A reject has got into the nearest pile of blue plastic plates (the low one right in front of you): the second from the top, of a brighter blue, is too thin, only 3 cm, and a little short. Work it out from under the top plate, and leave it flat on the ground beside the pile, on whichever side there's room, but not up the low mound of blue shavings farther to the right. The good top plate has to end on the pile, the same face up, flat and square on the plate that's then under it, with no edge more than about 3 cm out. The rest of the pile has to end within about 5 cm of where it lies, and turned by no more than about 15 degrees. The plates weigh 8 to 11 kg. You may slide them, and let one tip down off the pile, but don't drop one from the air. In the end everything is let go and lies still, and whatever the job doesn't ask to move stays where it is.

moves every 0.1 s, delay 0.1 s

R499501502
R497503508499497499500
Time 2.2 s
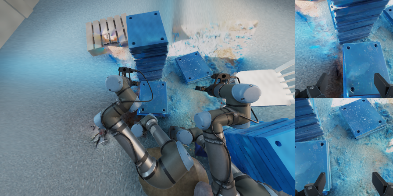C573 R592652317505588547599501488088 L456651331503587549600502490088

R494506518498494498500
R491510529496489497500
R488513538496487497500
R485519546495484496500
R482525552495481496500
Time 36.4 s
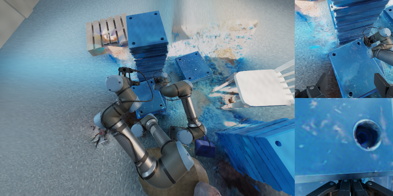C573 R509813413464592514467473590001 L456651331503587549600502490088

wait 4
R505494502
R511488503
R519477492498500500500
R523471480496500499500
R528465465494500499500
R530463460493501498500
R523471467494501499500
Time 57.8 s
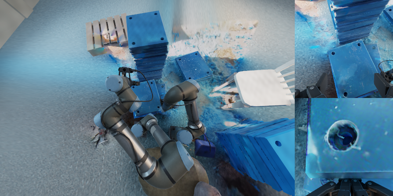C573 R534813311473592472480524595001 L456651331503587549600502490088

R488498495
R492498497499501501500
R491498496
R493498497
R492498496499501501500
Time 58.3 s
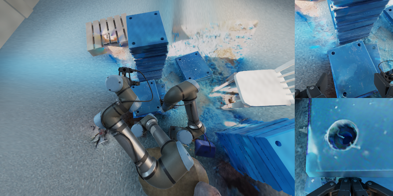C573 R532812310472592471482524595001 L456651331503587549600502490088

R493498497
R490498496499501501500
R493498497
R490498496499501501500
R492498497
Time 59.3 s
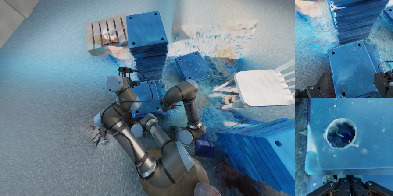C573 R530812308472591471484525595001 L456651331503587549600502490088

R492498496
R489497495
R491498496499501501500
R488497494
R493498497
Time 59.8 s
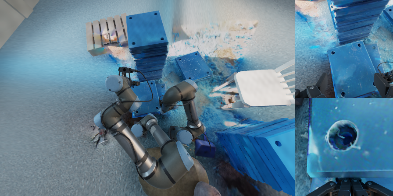C573 R529812307471591471485526595001 L456651331503587549600502490088

R489498495498502501500
R493498498
R490498496
R492498497
R489497496499501501500
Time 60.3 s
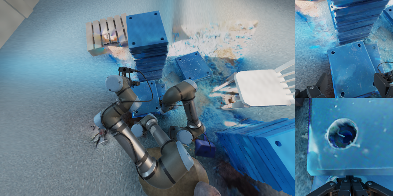C573 R528812306471591470486527595001 L456651331503587549600502490088

R492497497
R488497496499502502500
R493498498
R489497495
R493498496
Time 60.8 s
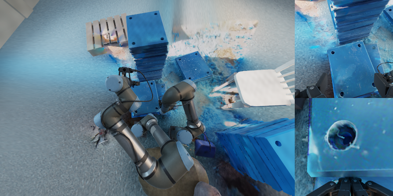C573 R527812306470591470488528595001 L456651331503587549600502490088

R490498496499501501500
R493499497
R492499496
R493498497
R491497496499501501500
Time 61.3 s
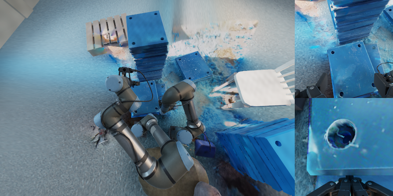C573 R526812305470590469489528595001 L456651331503587549600502490088

R494496498
R492496497
R494495499
R493495499
R495497500
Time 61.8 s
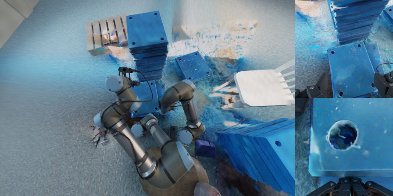C573 R525812304470590469490529595000 L456651331503587549600502490088

R494497501
R493497500
R500500500500500500500
hold
R501500500
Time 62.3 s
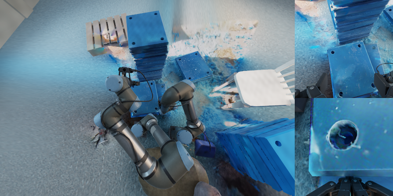C573 R525812304470590469489529595001 L456651331503587549600502490088

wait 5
R499499500501499501500
R498499501502497502500
R497499500502497501500
R497500500
R496500499499501500500
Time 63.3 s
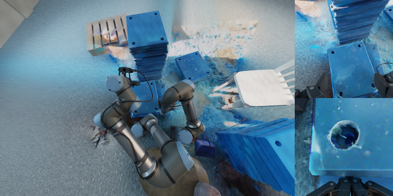C573 R525812304470591470487528595001 L456651331503587549600502490088

R495499500
R494499499
R493499499
R492498498
R493498498500501501500
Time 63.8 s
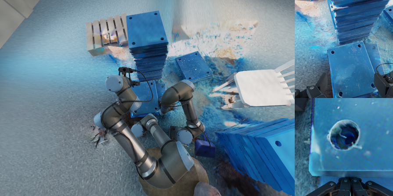C573 R525812303471590469488529595001 L456651331503587549600502490088

R492499498
R490499497499502501500
R492499498
R488499497
R492498498
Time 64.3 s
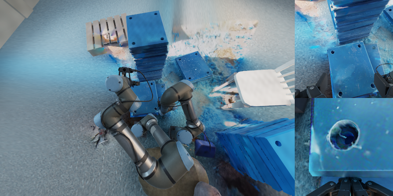C573 R524812303470590469489529595001 L456651331503587549600502490088

R490498497
R492498498499501502500
R490498497
R491498497
R488498496499502502500
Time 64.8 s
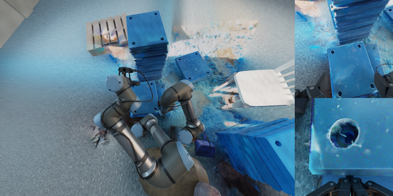C573 R523812302470590469490530595001 L456651331503587549600502490088

R492498498
R488498496499502501500
R492498497
R488498496
R493498498499501502500
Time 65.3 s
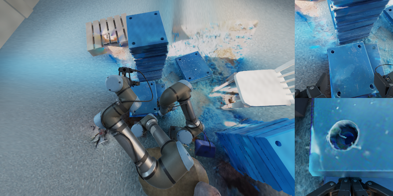C573 R521812301470590469492530595001 L456651331503587549600502490088

R494498498
R493498498
R493498498
R493499498500501501500
R493498498
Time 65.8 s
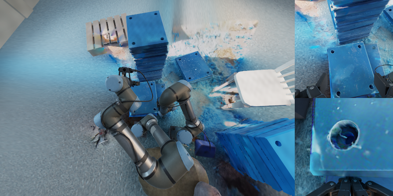C573 R520811300469590468493531595001 L456651331503587549600502490088

R493498498499501501500
R491498497
R493498498499501501500
R490498497
R492498498500502502500
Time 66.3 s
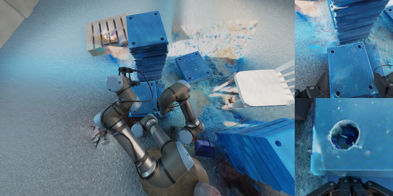C573 R519811299469590468494532595001 L456651331503587549600502490088

R489498497
R493498498
R491498497499502501500
R492498497
R490498497
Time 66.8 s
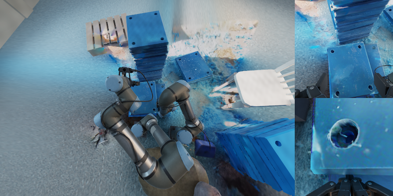C573 R518811298469589468496532595001 L456651331503587549600502490088

R494497499
R490497498
R495496500
R492496499
R496496500
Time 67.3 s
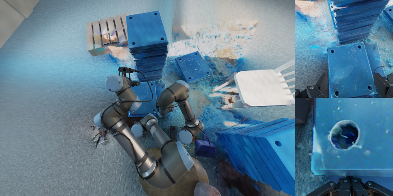C573 R517811297469589468496533594001 L456651331503587549600502490088

R494497500
R495499500
R495500500
R500500500500500500500
R500500500
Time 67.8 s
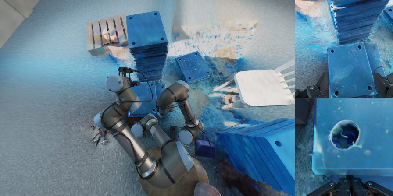C573 R517811297468589468496533594001 L456651331503587549600502490088

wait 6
R499500500
R498500500500500502500
R497501500
R496501500
R495500500
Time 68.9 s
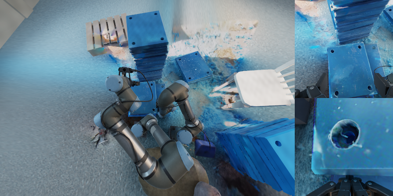C573 R517811297468589468496533594001 L456651331503587549600502490088

R494499500
R493500499500501500500
R493499499
R491500498
R492499498500501502500
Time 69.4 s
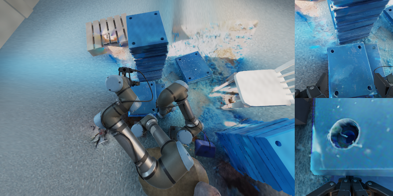C573 R517812297468589468497533594001 L456651331503587549600502490088

R489500497
R492499499
R488499497
R492498498500501501500
R488499496
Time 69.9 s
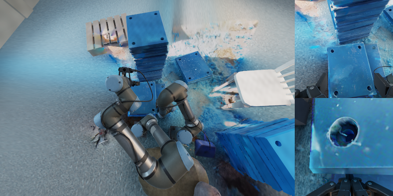C573 R515812296467589468498533594001 L456651331503587549600502490088

R493498498
R490498497500502501500
R493498498
R492498497
R491498496499502501500
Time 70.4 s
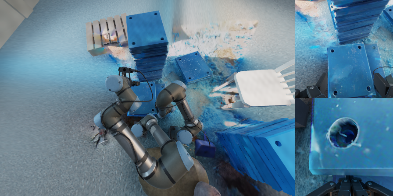C573 R513812295467589469500533594001 L456651331503587549600502490088

R493498498
R489498496
R493498498
R490497497
R493497498500501501500
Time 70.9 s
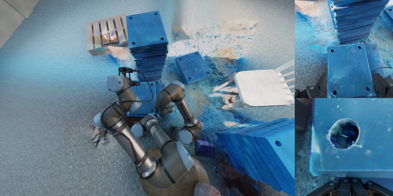C573 R512812294467589468501534594001 L456651331503587549600502490088

R494498498
R493498498
R492498497500502501500
R491498496
R494498498
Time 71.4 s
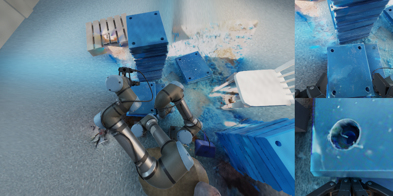C573 R511812293466589469502534594001 L456651331503587549600502490088

R491497497
R493498498
R489497497500501501500
R490498496
R493498499
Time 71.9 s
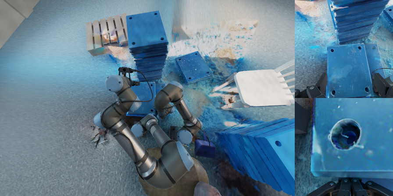C573 R510812293466589469503534594001 L456651331503587549600502490088

R491498498500502501500
R494497498
R490497497
R492498497
R489498496500502501500
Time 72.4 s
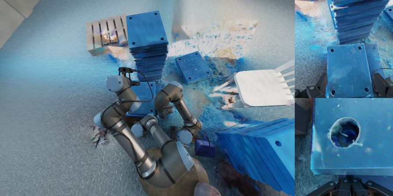C573 R508812292465589470505534594001 L456651331503587549600502490088

R493498498
R489498496
R493498498
R490497497500501501500
R493498499
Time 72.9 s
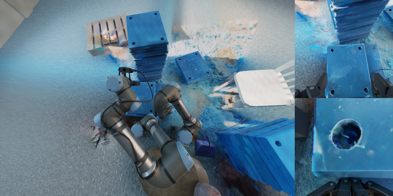C573 R507812291465589470506534594001 L456651331503587549600502490088

R490498498500502501500
R494497499
R491497498
R496496500
R493494499
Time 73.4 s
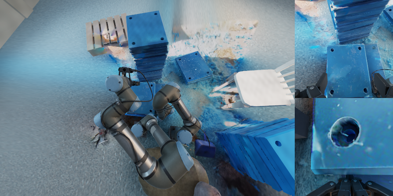C573 R506812290464589471508534594001 L456651331503587549600502490088

R497495501
R495496500
R496499500
R496500500
R500500500500500500500
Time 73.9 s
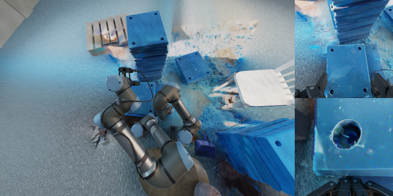C573 R505811290464589471508534594000 L456651331503587549600502490088

hold
R501500500
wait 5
R502498500 L498505501500502500500
R503497500 L495511502500503500500
R504496500 L493516503499505500500
R504496500 L493516503499504501500
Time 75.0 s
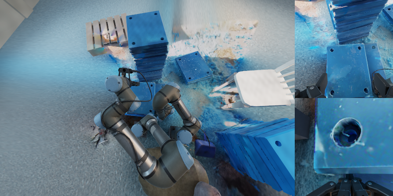C573 R506811290464589471508534594001 L455653332504587549599502488088

R504496500 L494515503499505501500
R504496500 L494516503500504501500
R504496500 L493516503500505500500
R504496500 L493516503500504500500
R505493501 L493515503499505500500
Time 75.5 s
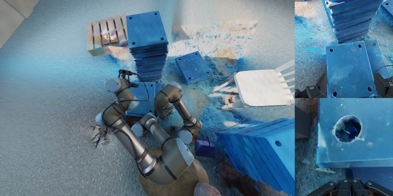C573 R508809290464589471508534594001 L452660333507588548598503481088

R506491502 L494515503499505500500
R507489503 L494516503499505500500
R507489503 L494516503500504501500
R508489503 L493516503500504501500
R508489502 L493515503500505501500
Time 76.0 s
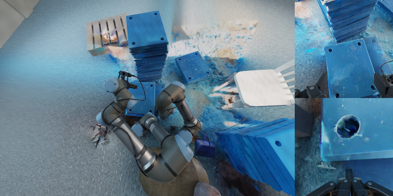C573 R511805291464589471508534594001 L450667334509588546596504474088

R508490502 L493515503499505500500
R507490502 L494515503499505500500
R507489503 L494516503499504500460
R508487503 L493516503500504500460
R509486504 L493516503500504500460
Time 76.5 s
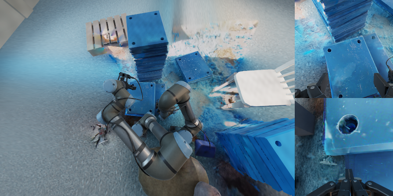C573 R514801292464589471508534594001 L447673335512589545594504467078

R509487504 L493516503500505500460
R509487503 L494516503499505501460
R508487503 L494516503499505501460
R509487503 L493516502499504501471
R508487504 L494515502500505500486
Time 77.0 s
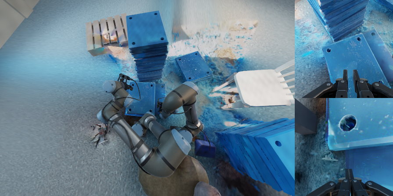C573 R518795293464589471508534594001 L444680337515589543591505460009

R509488503 L493515502500504500495
R509488504 L494515503499505500500
R510489504501500500500 L494516503499504500500
R511488504 L494516503499505500500
R511488503 L494516503500505501500
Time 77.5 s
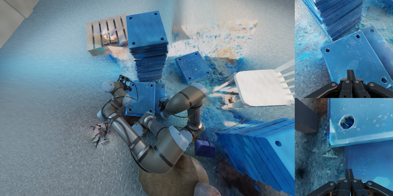C573 R523790295464589471508534594001 L441687338517590541588504453000

R510488504501500500500 L493516503500505501500
R510489504 L493516502500504501500
R510489504502500500500 L493515502499504500500
R511489504 L494515503499505500500
R511489504502500500500 L493516503499505500500
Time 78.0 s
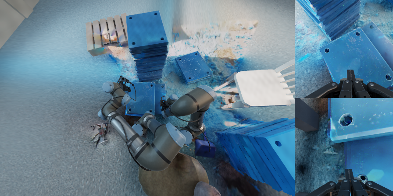C573 R527785296464589473508532594001 L438693339519590539585505447000

R511490504 L493516503500505501500
R511490504502500501500 L493516502500504500500
R511490504502500501500 L494515502500504500500
R511490504503500500500 L494515502499504500500
R511490504 L494516503499505501500
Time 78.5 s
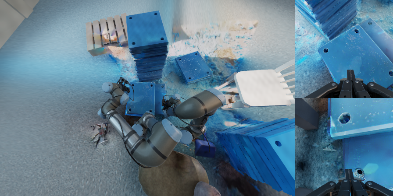C573 R532781298464590475508530595001 L435700340522590537581505441000

R511490504502500500500 L494516503499505501500
R512490505 L494516503500505500500
R511490505502500500500 L494515502499505500500
R512490505502500500500 L493516502499505500500
R511489505 L494516502499505501500
